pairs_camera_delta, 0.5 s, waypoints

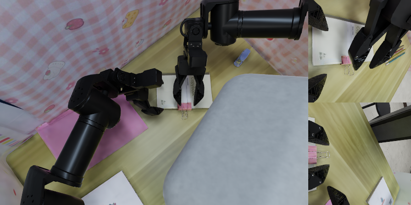R 114 2 807, 0 87 49, -100 0 0, 43. L 35 -21 847, 64 17 75, -1 98 -21, 90. Camera 886, 0 -22 -97

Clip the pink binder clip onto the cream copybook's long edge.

done
